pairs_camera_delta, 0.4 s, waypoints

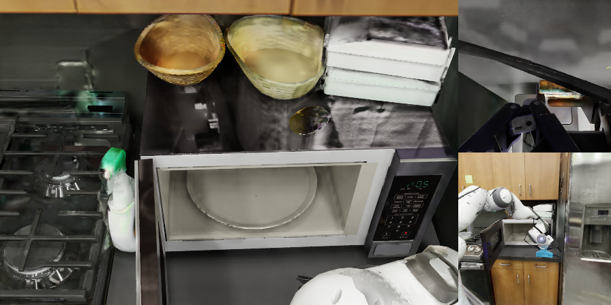R 317 266 1018, 6 -14 99, -100 -6 5, 43. Camera 953, 1 -70 -71

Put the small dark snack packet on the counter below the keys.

position x=+13 y=+14 z=+21 rotation rx=+0.1 ry=-0.1 rz=+0.0 grip=-41
